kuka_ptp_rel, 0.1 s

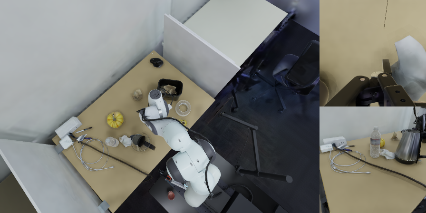R joints -1 17 -19 -122 12 140 -20, 549 -191 72, 3 2 -100, 15 99 3, 39. Camera 273 49 1300, 21 -22 -95, -75 -66 -1

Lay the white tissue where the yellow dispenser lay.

PTP_REL {A1 0.16, A2 1.43, A3 0.40, A4 1.89, A5 0.36, A6 -0.51, A7 0.50}
GRIP(0.6)
